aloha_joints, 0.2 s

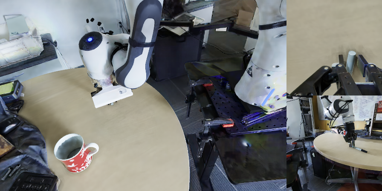R joints 9 38 -17 -123 -17 163 85, 565 -104 18, 6 -25 -97, 96 27 -1, 30. Camera 420 452 576, 1 -71 -71, -99 9 -10
[0.164, 0.662, -0.294, -2.148, -0.293, 2.840, 1.485, 0.35]

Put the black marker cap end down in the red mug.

[0.159, 0.672, -0.288, -2.135, -0.277, 2.842, 1.499, 0.35]
